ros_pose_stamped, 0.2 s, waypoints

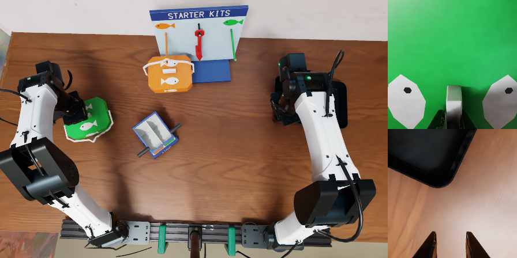R 385 -265 159, 6 -19 -98, -94 -34 1, 18. L 384 407 79, -1 0 -100, 93 38 -1, 9. Camera 145 6 874, 25 1 -97, 3 -100 0
right_pose: {position: {x: 0.3847, y: -0.2654, z: 0.1593}, orientation: {x: 0.814, y: -0.571, z: 0.080, w: 0.061}}
right_gripper: {position: 0.0178}
left_pose: {position: {x: 0.3844, y: 0.4067, z: 0.0788}, orientation: {x: -0.559, y: -0.829, z: 0.002, w: 0.004}}
left_gripper: {position: 0.0086}

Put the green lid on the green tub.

right_gripper: {position: 0.0172}
left_pose: {position: {x: 0.3755, y: 0.4003, z: 0.1082}, orientation: {x: -0.585, y: -0.811, z: 0.002, w: 0.005}}
left_gripper: {position: 0.0000}
